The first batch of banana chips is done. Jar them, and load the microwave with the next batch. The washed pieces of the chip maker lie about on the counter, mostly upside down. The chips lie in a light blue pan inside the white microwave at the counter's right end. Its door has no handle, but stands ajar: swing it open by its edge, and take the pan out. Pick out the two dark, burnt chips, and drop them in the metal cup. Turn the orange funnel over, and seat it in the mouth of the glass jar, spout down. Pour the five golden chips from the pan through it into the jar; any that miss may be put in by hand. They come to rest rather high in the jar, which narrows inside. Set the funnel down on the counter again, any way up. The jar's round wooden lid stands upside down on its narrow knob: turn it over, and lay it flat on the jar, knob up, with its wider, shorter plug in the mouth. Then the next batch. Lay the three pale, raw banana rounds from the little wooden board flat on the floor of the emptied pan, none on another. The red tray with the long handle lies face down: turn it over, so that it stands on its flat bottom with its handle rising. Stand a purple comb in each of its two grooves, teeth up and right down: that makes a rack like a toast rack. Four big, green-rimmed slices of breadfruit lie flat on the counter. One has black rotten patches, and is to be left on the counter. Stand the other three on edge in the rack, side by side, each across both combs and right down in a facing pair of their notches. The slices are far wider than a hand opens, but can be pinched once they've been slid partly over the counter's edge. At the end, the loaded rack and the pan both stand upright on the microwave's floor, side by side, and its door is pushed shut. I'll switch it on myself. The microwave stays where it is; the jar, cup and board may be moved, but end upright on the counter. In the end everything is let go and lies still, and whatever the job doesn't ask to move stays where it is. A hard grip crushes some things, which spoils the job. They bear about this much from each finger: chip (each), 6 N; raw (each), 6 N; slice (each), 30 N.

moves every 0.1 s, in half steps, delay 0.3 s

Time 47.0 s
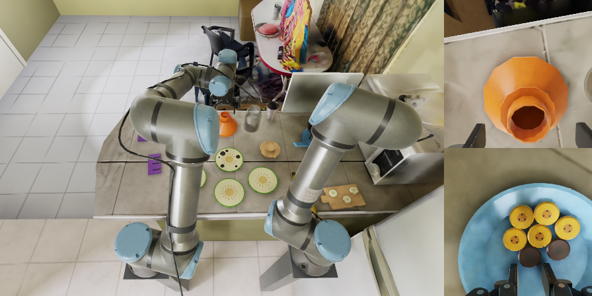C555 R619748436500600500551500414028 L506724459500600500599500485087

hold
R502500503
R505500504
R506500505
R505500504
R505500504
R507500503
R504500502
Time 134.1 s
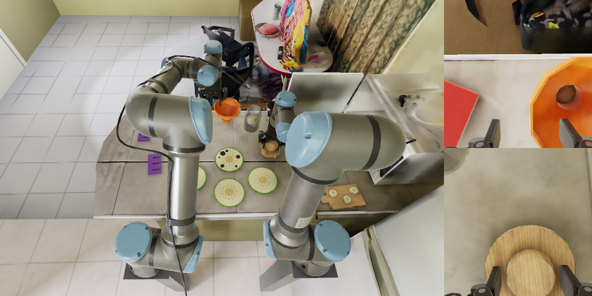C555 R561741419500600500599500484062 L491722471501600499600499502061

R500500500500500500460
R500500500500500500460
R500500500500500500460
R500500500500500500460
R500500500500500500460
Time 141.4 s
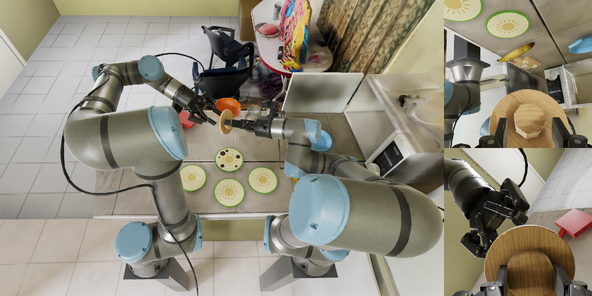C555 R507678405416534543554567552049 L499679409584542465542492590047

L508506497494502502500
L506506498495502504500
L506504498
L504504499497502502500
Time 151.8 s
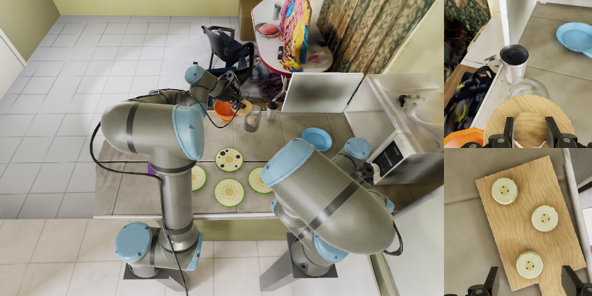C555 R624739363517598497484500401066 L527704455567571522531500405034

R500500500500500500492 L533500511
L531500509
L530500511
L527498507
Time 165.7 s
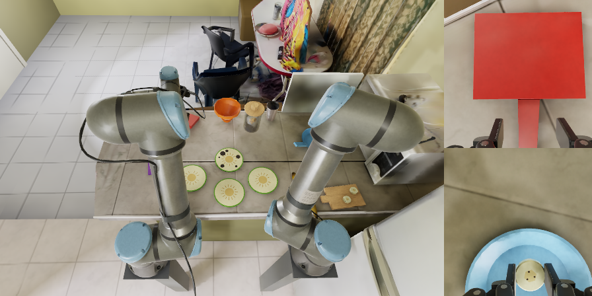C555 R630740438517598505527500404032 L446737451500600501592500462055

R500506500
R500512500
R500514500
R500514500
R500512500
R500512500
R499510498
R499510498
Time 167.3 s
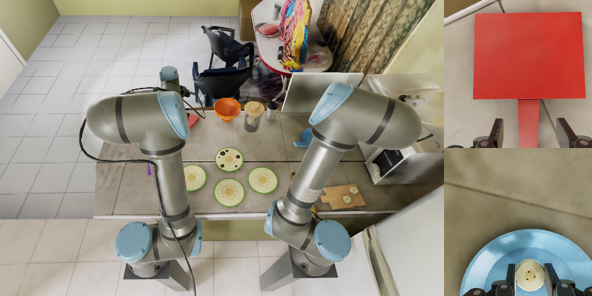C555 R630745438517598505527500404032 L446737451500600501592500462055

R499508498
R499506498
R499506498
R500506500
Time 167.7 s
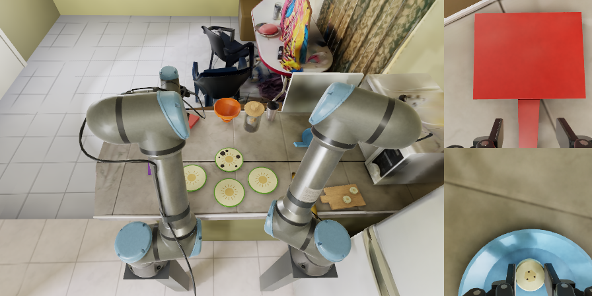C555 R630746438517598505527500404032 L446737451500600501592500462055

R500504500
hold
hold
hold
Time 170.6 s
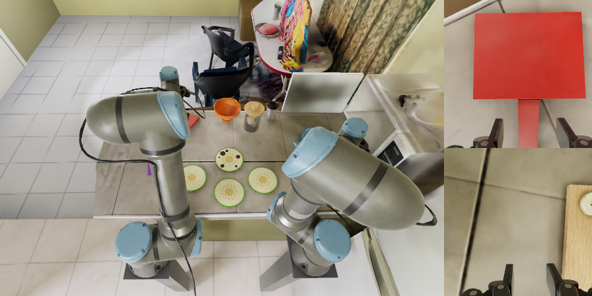C555 R624733382517598504522500402037 L446737451500600501592500462055

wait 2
R509502489
R530506463500502500500
R553514427500504500500
R568518402
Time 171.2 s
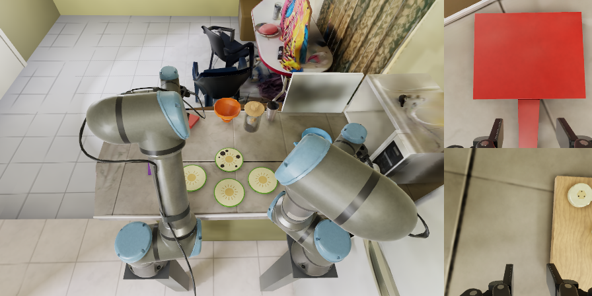C555 R623734379517598504522500402037 L446737451500600501592500462055

R562520394500504500500
R549518408
R529514437
R512508472
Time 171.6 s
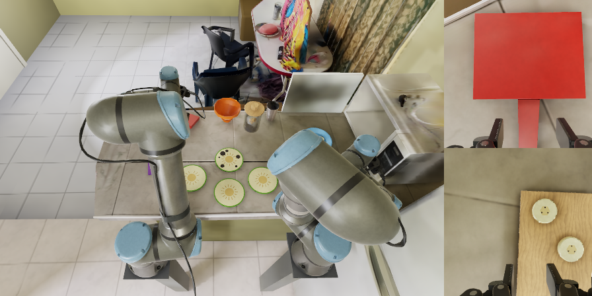C555 R632736366517598503520500402037 L446737451500600501592500462055

R503502493
R500500500
hold
hold
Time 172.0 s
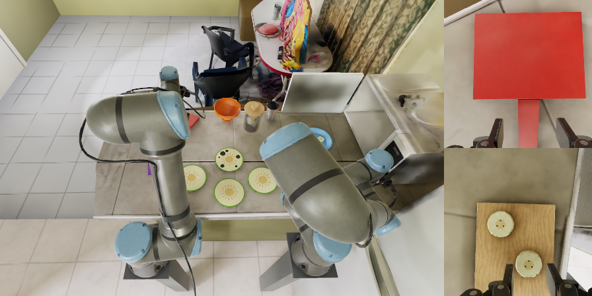C555 R637738355517598503519500402037 L446737451500600501592500462055

R500506500
R500510500
R500514500
R502512499
R502512499
R502510499
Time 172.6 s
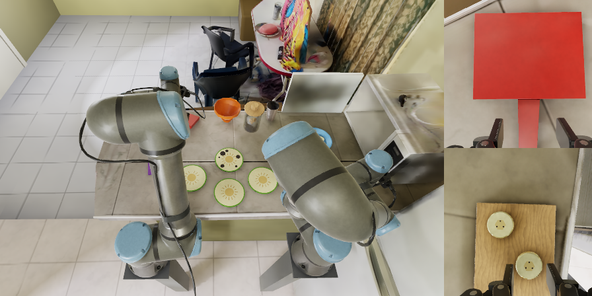C555 R638739355517598503519500402037 L446737451500600501592500462055

R500510500
R500510500
R500508500
R500508500
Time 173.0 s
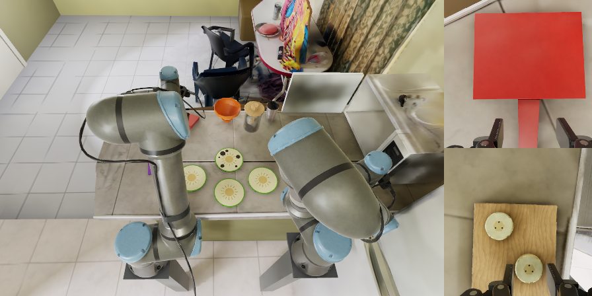C555 R638741355517598503519500402037 L446737451500600501592500462055

R500506500
R500508500
R500506500
R500506500
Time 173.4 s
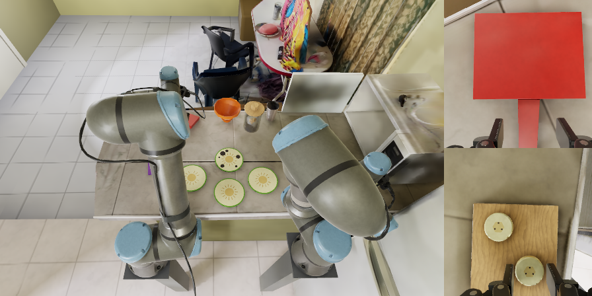C555 R638742355517598503519500402037 L446737451500600501592500462055

R500506500
R500508500
R500508500
R500506500
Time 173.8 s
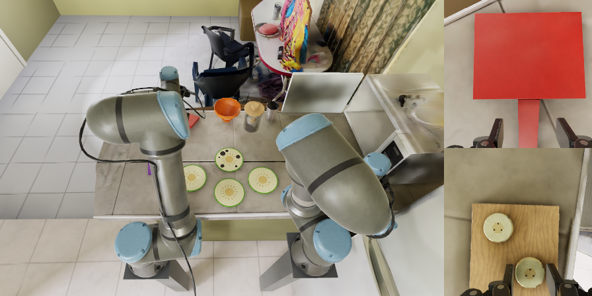C555 R638743355517598503519500402037 L446737451500600501592500462055

R500506500
R500504500
hold
hold
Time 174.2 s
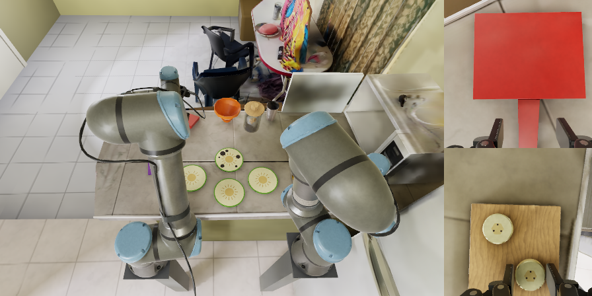C555 R638744355517598503519500402037 L446737451500600501592500462055

hold
hold
R499502498500502500495
R499500498500502500495
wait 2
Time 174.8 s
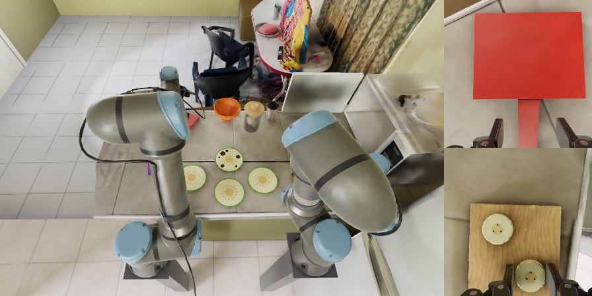C555 R639745356517598503519500402037 L446737451500600501592500462055

hold
hold
R501488502
R501476502
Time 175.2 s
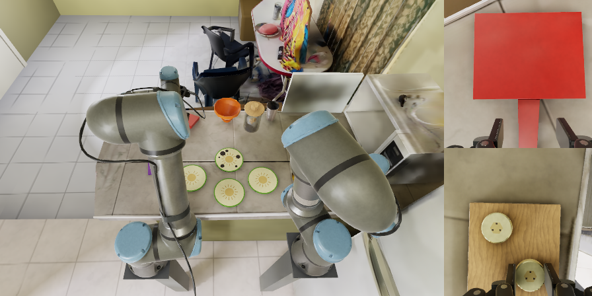C555 R638745355517598503519500402032 L446737451500600501592500462055

R500466500
R500472500
R500484500
R500496500
hold
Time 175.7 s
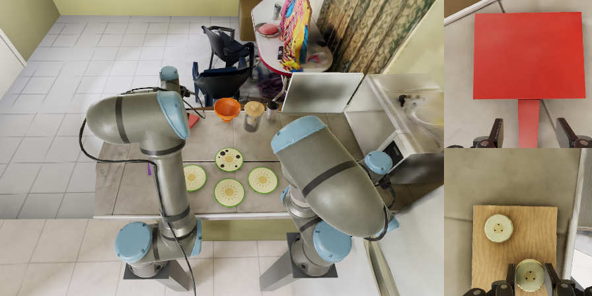C555 R638741355517598503518500402032 L446737451500600501592500462055

hold
R495498506
R485494523
R471490548501504502500
R457486568500506503500
R443484578500508503500
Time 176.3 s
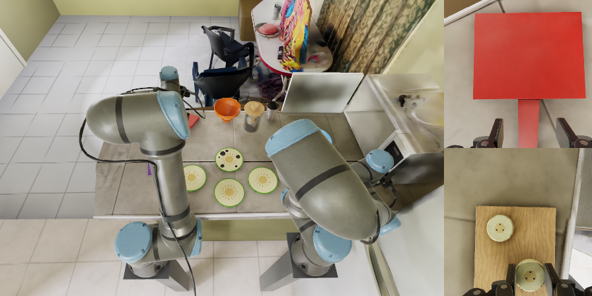C555 R638739356517598503518500402032 L446737451500600501592500462055

R434484580500508500500
R432486574500508500500
R442488559499506498500
R461492538
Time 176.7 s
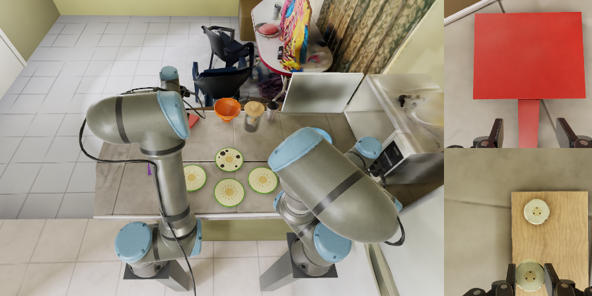C555 R630737368516599503515500401032 L446737451500600501592500462055

R480498517
R495500504
hold
hold
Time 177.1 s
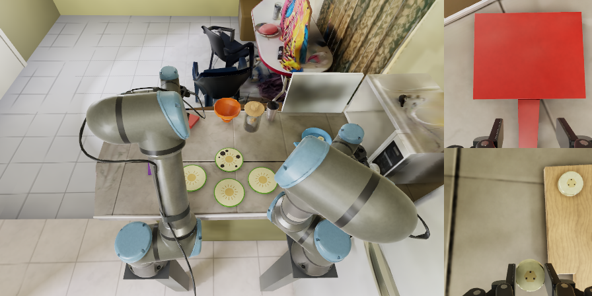C555 R621735378517598502511500401032 L446737451500600501592500462055

hold
R504496512500502500500
R512490548500506500500
R521484598501510502500
R524486646501512502500
R515496679500514500500
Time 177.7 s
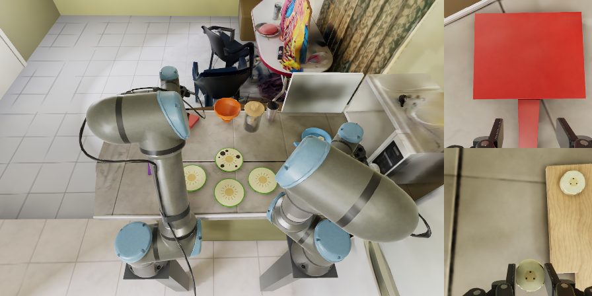C555 R621734380517598502511500401032 L446737451500600501592500462055

R499514698498516501500
R482530698498518501500
R469542680500516500500
R464544645499512498500
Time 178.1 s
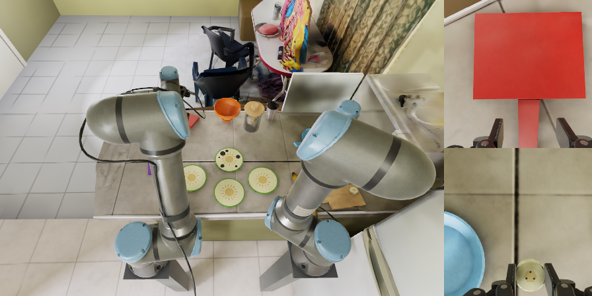C555 R625732407517599501503500400032 L446737451500600501592500462055

R471534593499506498500
R485518541
R496506508
R499502498
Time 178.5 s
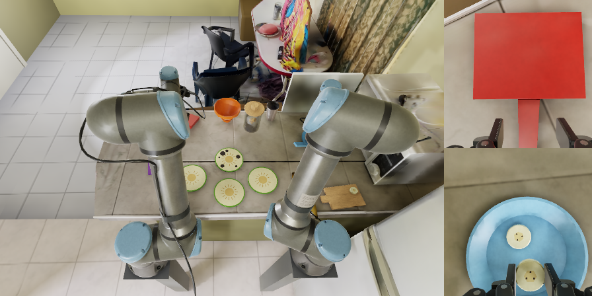C555 R620738438517598499494500400032 L446737451500600501592500462055

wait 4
R500506500
R500512500
R500514500
R500514500
R500512500
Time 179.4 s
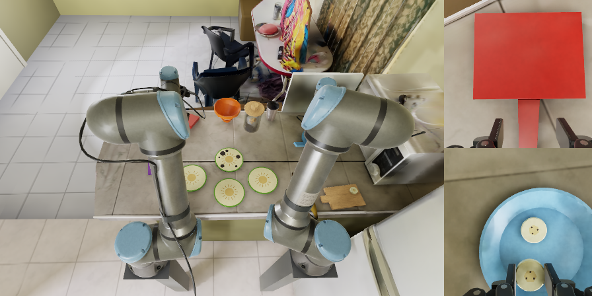C555 R619740441518598499493500400032 L446737451500600501592500462055

R500510500
R499508498
R500508500
R500508500
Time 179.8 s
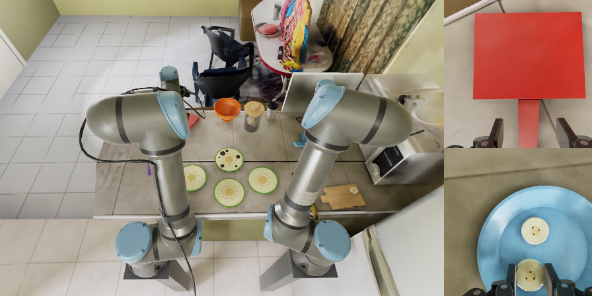C555 R619743441518598499493500400032 L446737451500600501592500462055

R500508500
R500506500
R499506498
R500506500
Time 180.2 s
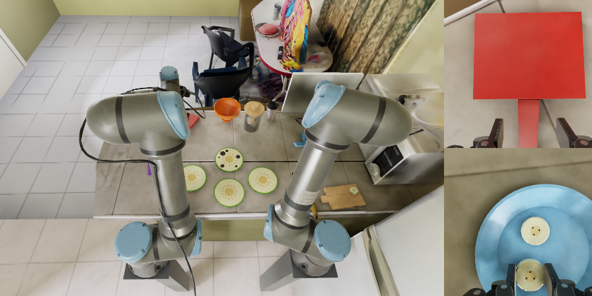C555 R619744441518598499493500400032 L446737451500600501592500462055

R500506500
R500508500
R500506500
R500506500
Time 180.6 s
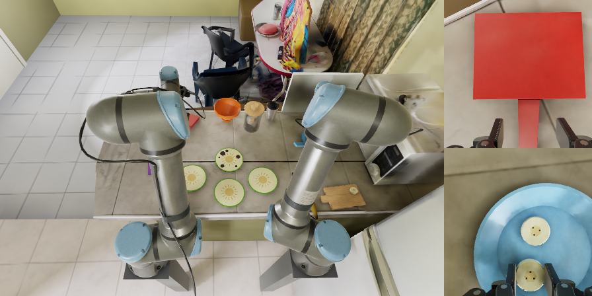C555 R619745441518598499493500400032 L446737451500600501592500462055

R500506500
R500506500
R500506500
hold
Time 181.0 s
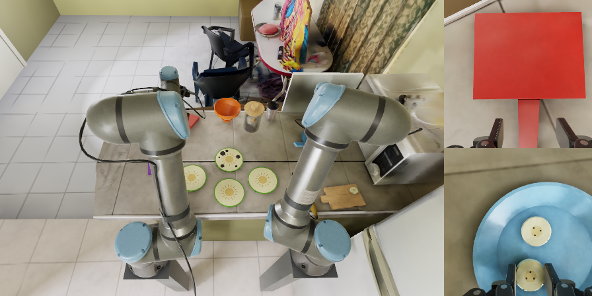C555 R619746441518598499493500400032 L446737451500600501592500462055

hold
hold
hold
R499500498500500500505
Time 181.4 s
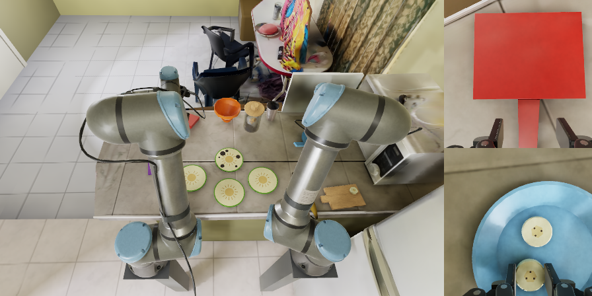C555 R619747441518598499493500400032 L446737451500600501592500462055

R499500498500500500505
R500486500
R501474502
R501464502
R501464502
R501470502
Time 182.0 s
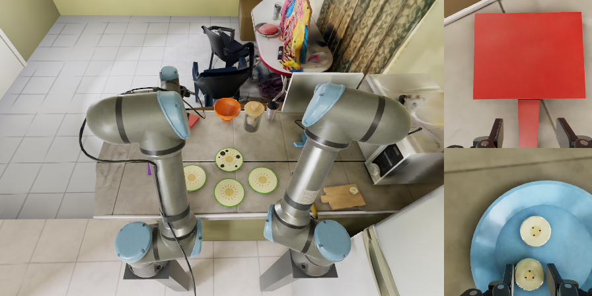C555 R619746440518598498493500400037 L446737451500600501592500462055

R501482502
R500492500
R500496500
R500496500
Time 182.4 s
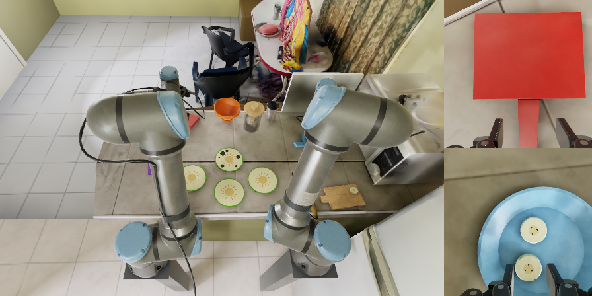C555 R619741440518598498493500400037 L446737451500600501592500462055

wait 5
R507500490502502499500
R527500456500504493500
R553498410499506486500
R571498365499508478500
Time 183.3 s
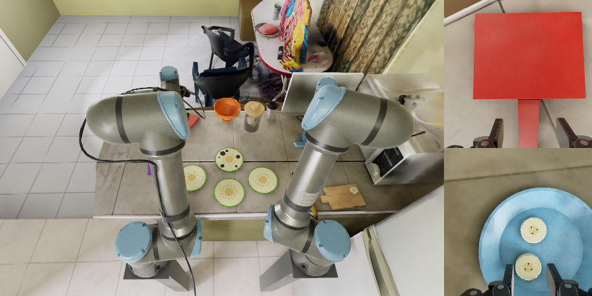C555 R619740440518598499493500400037 L446737451500600501592500462055

R574496339499512474500
R565496327497512472500
R550496336495512476500
R534496362496510481500
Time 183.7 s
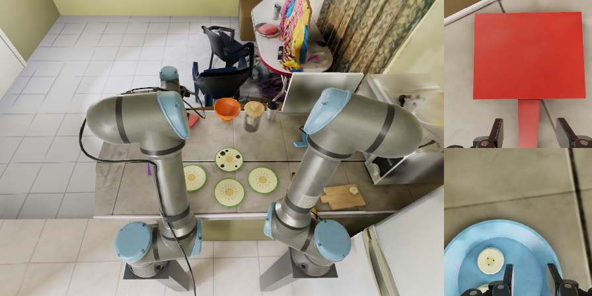C555 R628740422527596497489500401037 L446737451500600501592500462055

R519498410498508487500
R510498459500502493500
R503500490
hold
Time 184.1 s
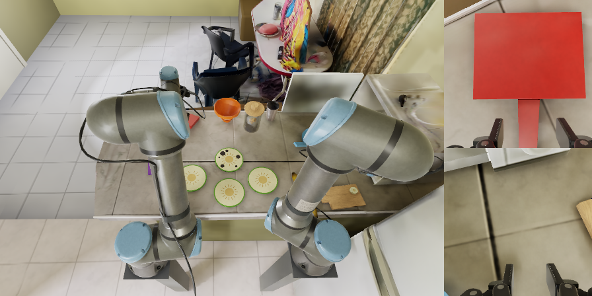C555 R636739394540591492482500402037 L446737451500600501592500462055

hold
hold
R516504471497506492500
R545506406492516471500
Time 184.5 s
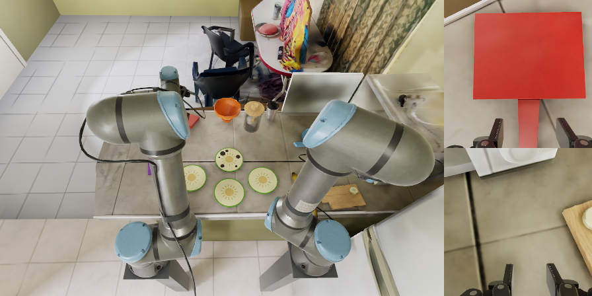C555 R637739391542590492481500402037 L446737451500600501592500462055

R563500344487526455500
R550492351488524457500
R522492418494514477500
R505498476498504494500
hold
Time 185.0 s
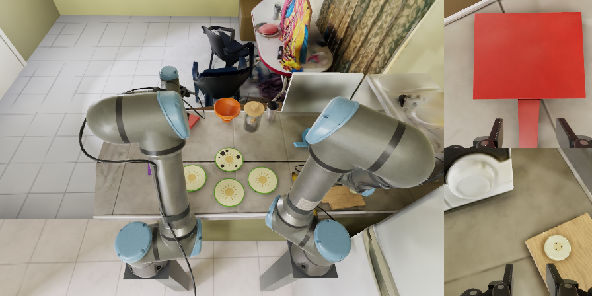C555 R644739373557581483471500404037 L446737451500600501592500462055

hold
hold
hold
R503502500
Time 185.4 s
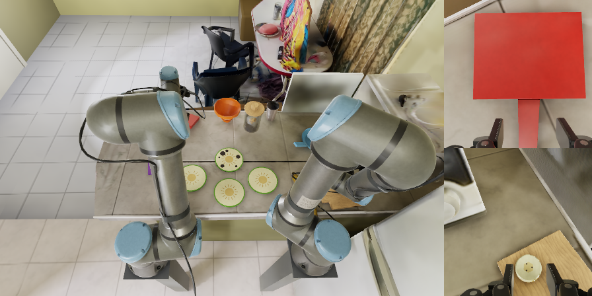C555 R646739367561577479467500405037 L446737451500600501592500462055

R506506498
R508510497
R508512497
R506510498
R505510496
R503508498
R503508498
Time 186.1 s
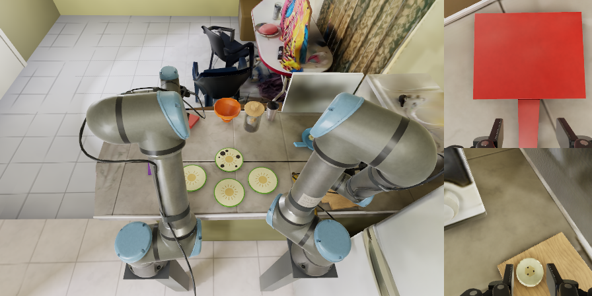C555 R647740366561577479467501405037 L446737451500600501592500462055

R503506498
R503506498
R503506498
R503506498
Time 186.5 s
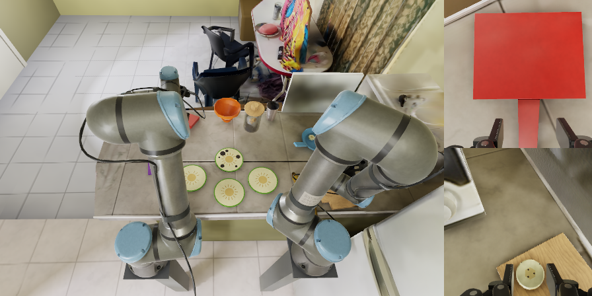C555 R648741366561577479467500405037 L446737451500600501592500462055

R503506498
R500506497
R500508497
R502508496
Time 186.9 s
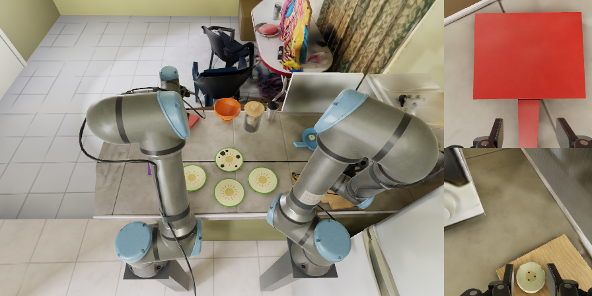C555 R649742366561577479467501405037 L446737451500600501592500462055

R503506498
R503506498
R502506499
R502506499
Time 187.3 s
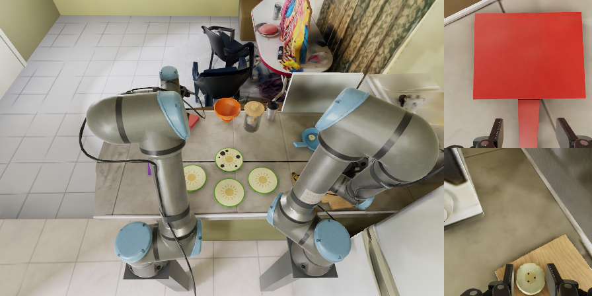C555 R650743366561577479467501405037 L446737451500600501592500462055

hold
hold
hold
hold
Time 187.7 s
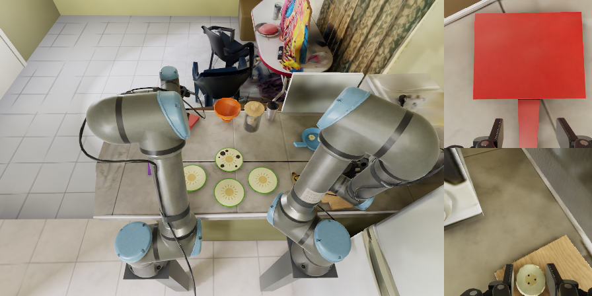C555 R650743365561577479467501405037 L446737451500600501592500462055

R500500500500500500495
R500500500500500500495
hold
hold
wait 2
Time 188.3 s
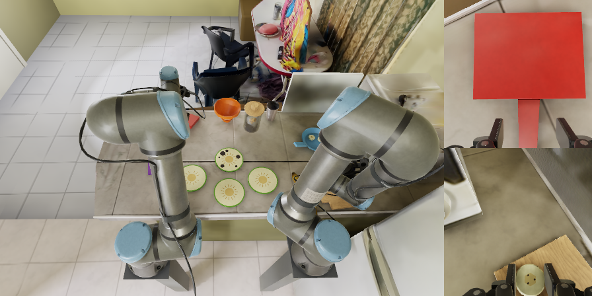C555 R650744365561577479467500405032 L446737451500600501592500462055

R500488500
R500476500
R500466500
R501470502
R501482502
R501492502
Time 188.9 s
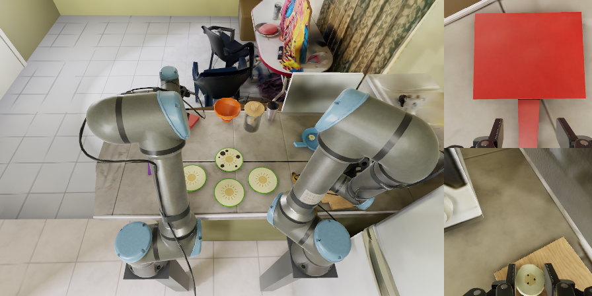C555 R650741365561577479467500405032 L446737451500600501592500462055

hold
hold
hold
hold
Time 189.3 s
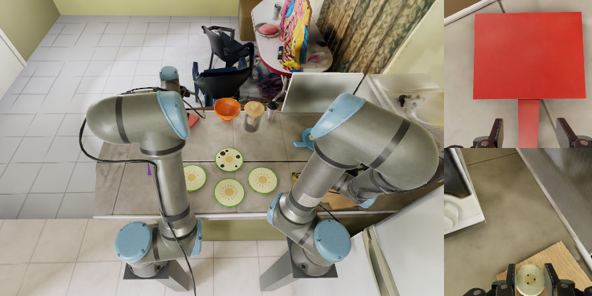C555 R650738365561577479467500405032 L446737451500600501592500462055

R500498510498496501500
R496496535499482506500
R486492569501464512500
R478486600502448516500
R471478617503438515500
R466470621502432513500
R463466613503436508500
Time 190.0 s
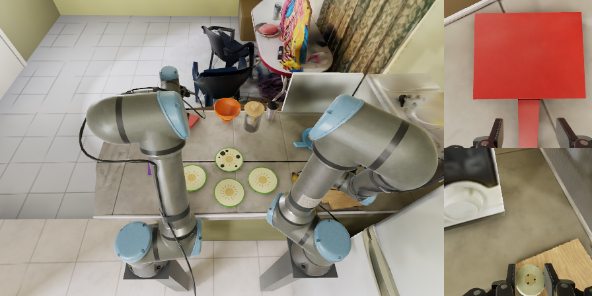C555 R649737373559580488481499402032 L446737451500600501592500462055

R466468593502446503500
R474478560503464500500
R488488528501484502500
R496496508
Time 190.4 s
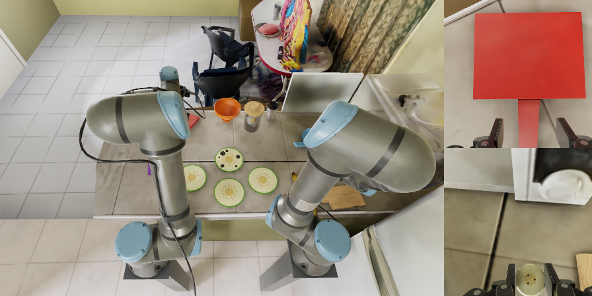C555 R643732394553584512522500402032 L446737451500600501592500462055

hold
hold
hold
R497502510502494499500
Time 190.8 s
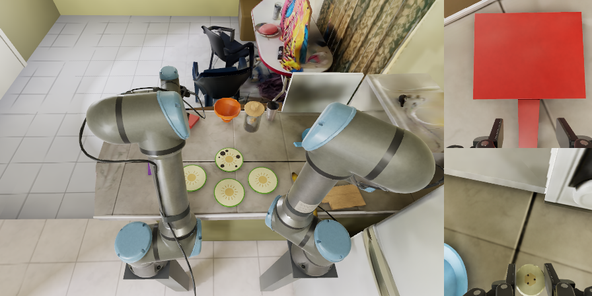C555 R640730400551584518532501405032 L446737451500600501592500462055

R487510537502478499500
R471522570503458498500
R454530597503440498500
R443534610505430494500
R435532611507426490500
